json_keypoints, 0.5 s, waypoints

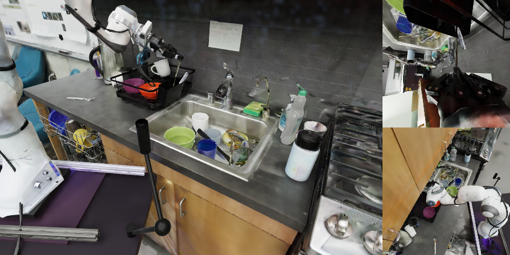R 477 493 386, 88 -4 -47, 5 100 1, 7. Camera 594 -501 644, -5 84 -54, 100 7 1
{"arm": {"points": [370.9, 498.0, 442.9, 475.9, 479.4, 386.1, 477.3, 506.4, 386.3]}}

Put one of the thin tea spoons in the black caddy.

{"arm": {"points": [371.8, 501.0, 442.5, 476.1, 485.2, 384.4, 477.0, 505.1, 384.0]}}
